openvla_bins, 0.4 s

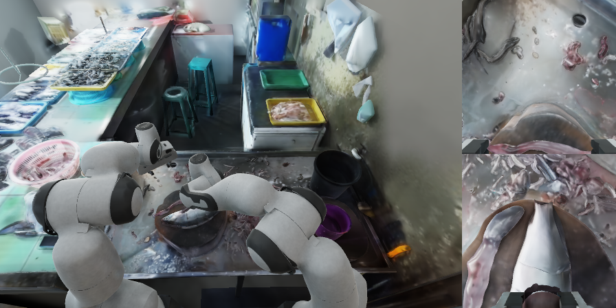R -129 213 1026, 0 69 72, 51 62 -60, 23. L -363 78 1073, -1 68 73, 80 -43 42, 75. Camera 1129, 1 -68 -73

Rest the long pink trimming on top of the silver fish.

122 140 133 128 130 130 85 128 128 128 128 128 128 249
